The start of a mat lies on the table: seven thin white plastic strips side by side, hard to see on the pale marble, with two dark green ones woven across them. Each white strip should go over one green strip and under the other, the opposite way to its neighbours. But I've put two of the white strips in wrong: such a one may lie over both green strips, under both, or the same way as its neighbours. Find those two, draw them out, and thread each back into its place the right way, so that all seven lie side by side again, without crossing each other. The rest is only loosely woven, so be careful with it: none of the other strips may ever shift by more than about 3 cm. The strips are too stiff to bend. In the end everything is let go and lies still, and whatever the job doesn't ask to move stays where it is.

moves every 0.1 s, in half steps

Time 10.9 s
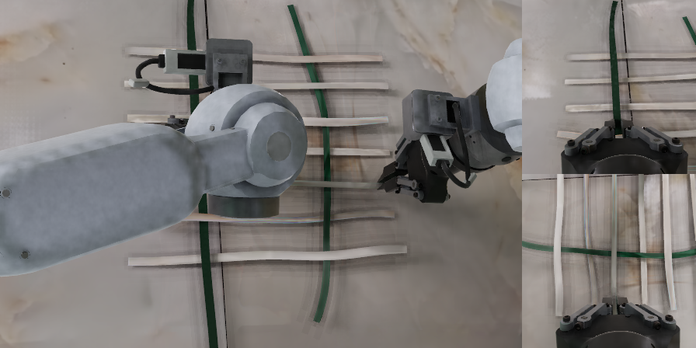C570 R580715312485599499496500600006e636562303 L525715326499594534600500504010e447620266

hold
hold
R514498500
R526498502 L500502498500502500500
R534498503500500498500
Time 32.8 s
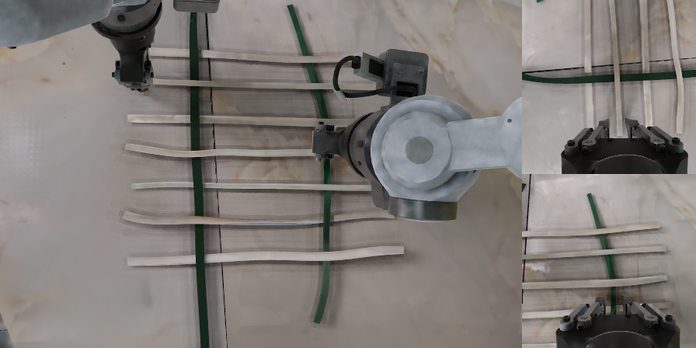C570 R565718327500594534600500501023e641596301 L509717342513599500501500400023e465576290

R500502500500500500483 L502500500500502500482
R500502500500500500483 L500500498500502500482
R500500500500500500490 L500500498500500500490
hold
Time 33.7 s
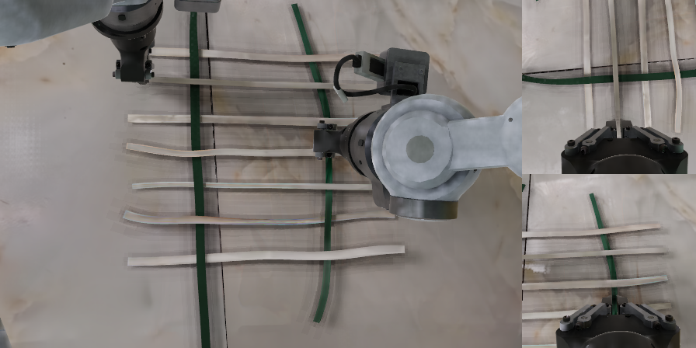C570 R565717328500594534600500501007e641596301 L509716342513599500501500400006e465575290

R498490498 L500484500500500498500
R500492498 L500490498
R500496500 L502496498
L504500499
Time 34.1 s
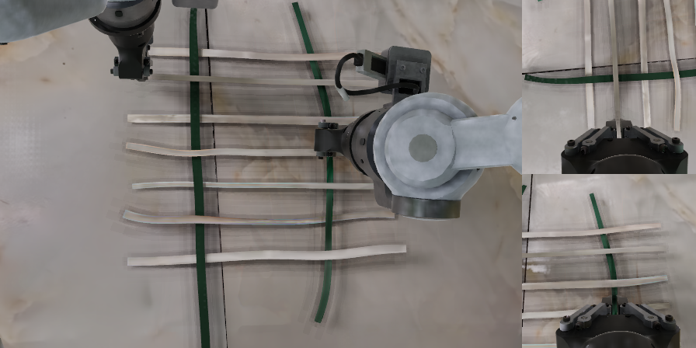C570 R565716327500594534600500501007e641595301 L509715342514599500501500400006e464574290

hold
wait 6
R500500500500498500500 L486498500
L472498498
R500500500500496500500 L460498498
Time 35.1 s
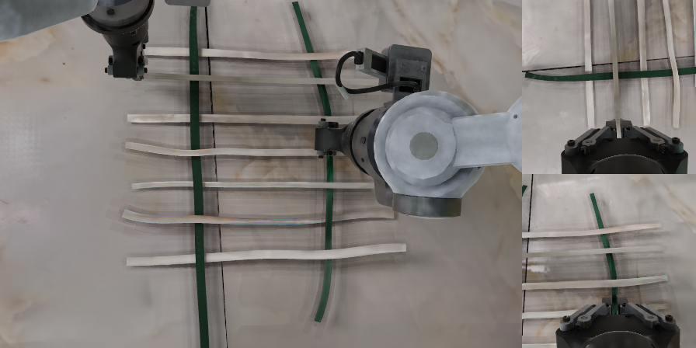C570 R565716328499594534600500501007e641595301 L507714342515599500501500400006e463573289

L458498496
L444496496499500504500
L428496496
L436496497e463502478
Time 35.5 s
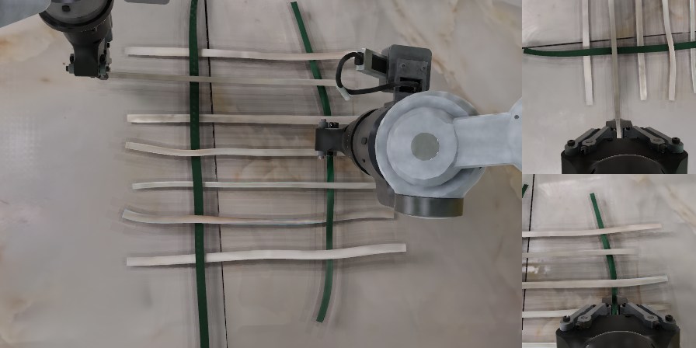C570 R565716328499594534600500503007e642595301 L495713341513599500500500400006e458572286

L434496497499498504500e461504476
L434494499
L441496500
L449492501501498510500
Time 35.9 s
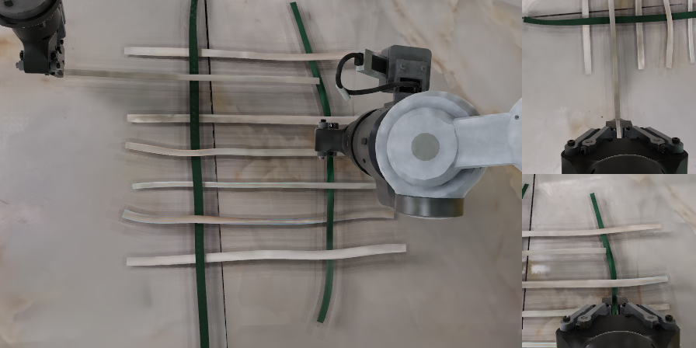C570 R565716328499594534600500503007e642595301 L484712340511599500502499400006e452571283

L458486498499498518500
L470482498499500518500
L474484498499502518500
L500496498499502510500
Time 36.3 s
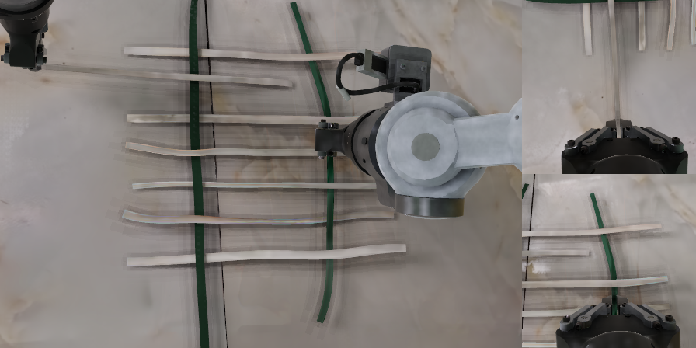C570 R565716328499594534600500503007e642595301 L479709340499600499502499400006e454568283

L528506500500500500500
L542512500e503520505
L548514501501500496500e503524505
L559514500501502494500
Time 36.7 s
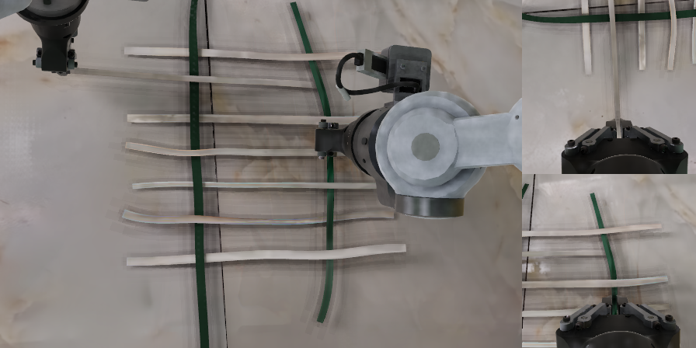C570 R565716328499594534600500503007e642595301 L487712340501600499502499400006e456571285

L556512504501500496500
L560510505501500496500
L556508506
L538506503
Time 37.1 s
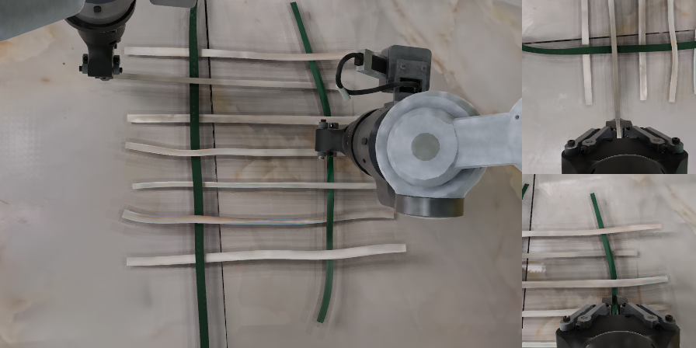C570 R565716328499594534600500503007e642595301 L499713341504600499502499400006e460574288

R500502500 L532504505500500498500
R500504500 L528504504
R500504500 L526504504
R500504500 L522504503502500498500
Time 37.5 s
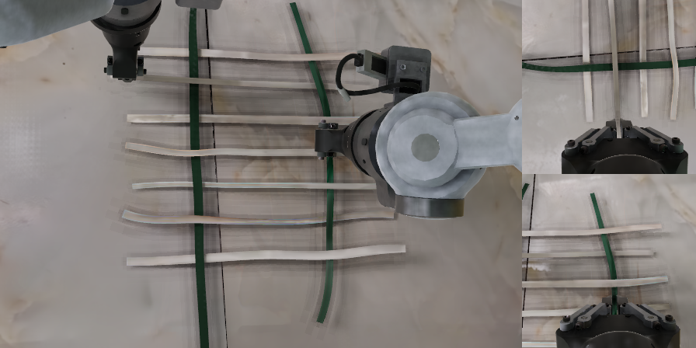C570 R565716327499594534600500503007e642595301 L505714341505600499502499400006e463575289

R500504500 L516504504
L510502501
R498504500 L508504501
R500504500 L508506503500500498500
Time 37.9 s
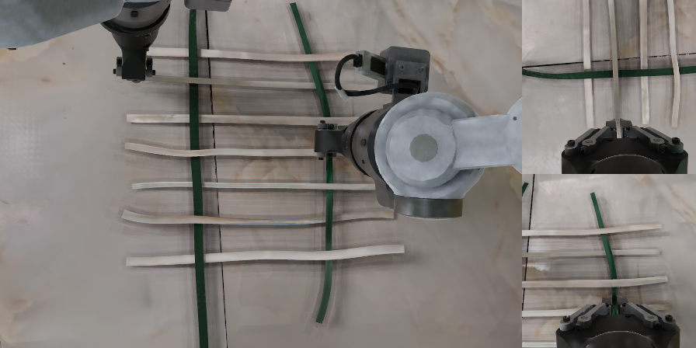C570 R565717327499594534600500503007e641595301 L507715341506600500502499400006e464576290

R500504500 L510508501
R500504500 L508508501501500496500
R500504500 L508508501
L502506502
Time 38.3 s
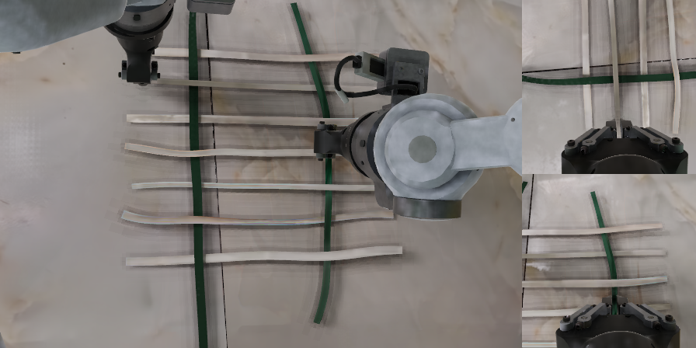C570 R565718327499594534600500503007e641596301 L509716341508600499502499400006e464577290

L499502504
L499500504
hold
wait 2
R500500500500498500517 L500500502500500500518
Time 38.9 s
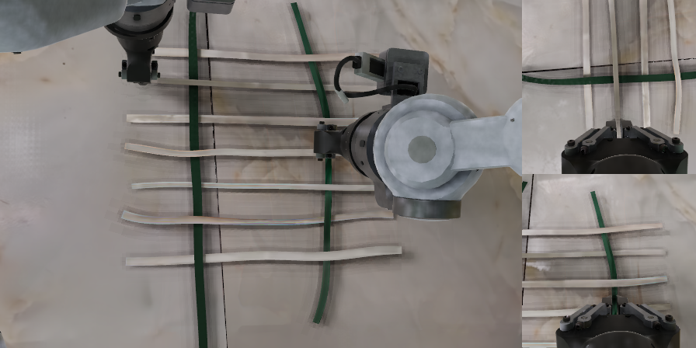C570 R565718327499594534600500503009e641596301 L509716342508600499502499400009e464578290

R500500500500498500517 L500500502500500500518
R500500500500500500512 L500500500500500500513
hold
hold
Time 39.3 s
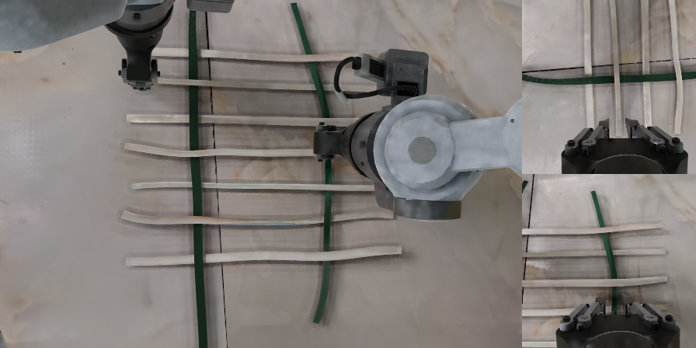C570 R565718327499594534600500504023e642595301 L509716342508600500502500400024e464577290

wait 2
R500478500 L500484498
R500456500 L500468500
R508442501 L497446504
R518440501 L498432502
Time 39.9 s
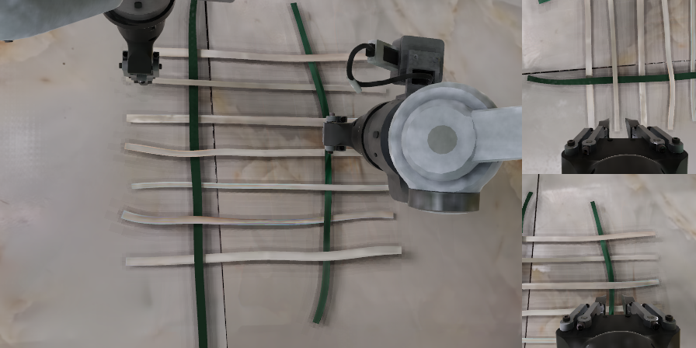C570 R566711328499594534600500504023e644592301 L509711341508600499502499400024e463574289

R538436501 L500426502
R550430501e570470460 L502426502
R548442501e565480459 L500440502
R532454501 L500452502
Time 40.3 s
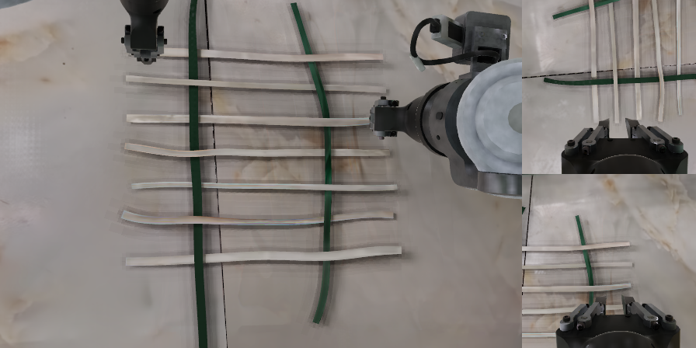C570 R575699328499594534600500503023e656585294 L509697342508600500502500400024e460564286

R514472500 L498476498
R504490499 L500492500
R499498496
hold
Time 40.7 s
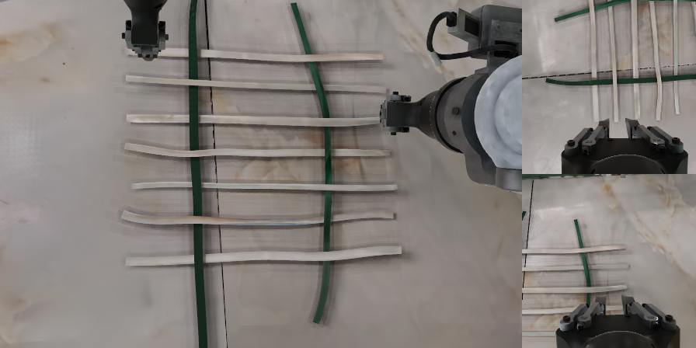C570 R577695328499594534600500504023e659583292 L509694342508600500502500400024e460562286

hold
hold
hold
hold
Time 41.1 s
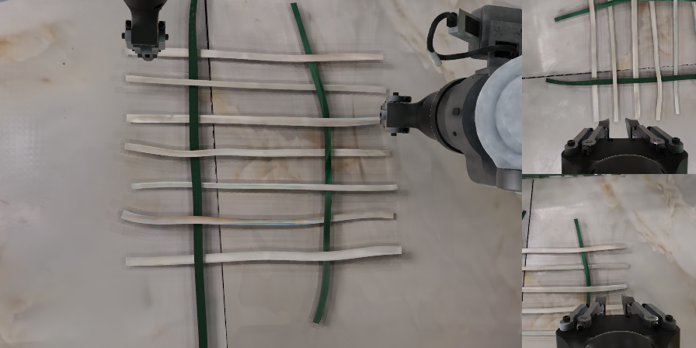C570 R577695328499594534600500504023e659583292 L509694342508600500502500400024e460562286

hold
hold
hold
hold
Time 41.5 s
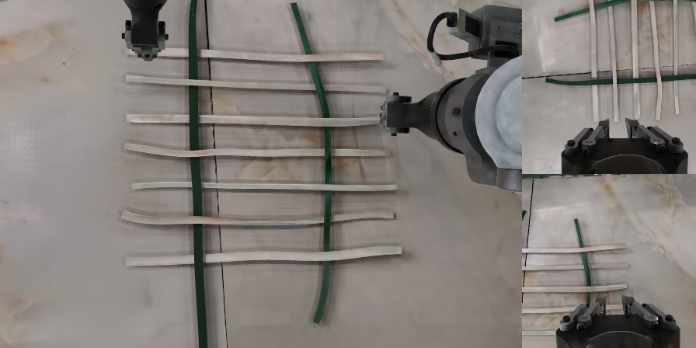C570 R577695328499594534600500504023e659583292 L509694342508600500502499400024e460562286

hold
hold
hold
hold
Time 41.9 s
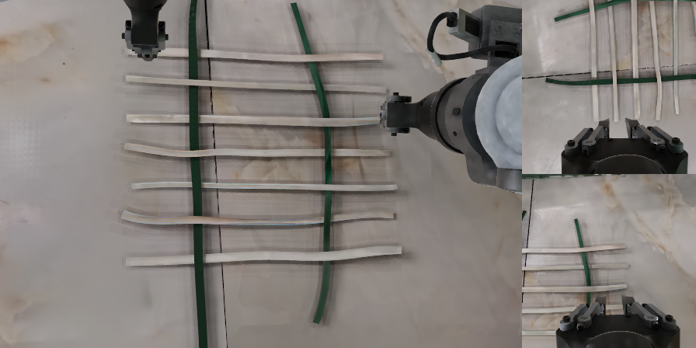C570 R577695328499594534600500504023e659583292 L509694342508600500502499400024e460562286

done
